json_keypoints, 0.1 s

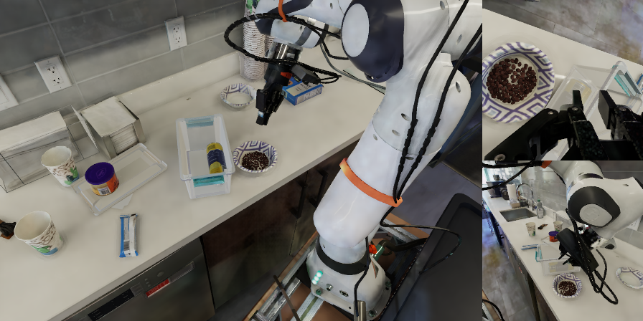R 365 -143 205, -9 57 -82, -3 82 57, 24. Camera -82 464 854, 44 -51 -74, -76 -65 -1
{"arm": {"points": [375.7, -211.5, 303.7, 366.0, -161.4, 192.9, 364.9, -125.3, 218.1]}}

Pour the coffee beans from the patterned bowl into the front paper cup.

{"arm": {"points": [401.6, -283.7, 252.4, 390.3, -223.7, 146.8, 388.0, -190.3, 175.0]}}
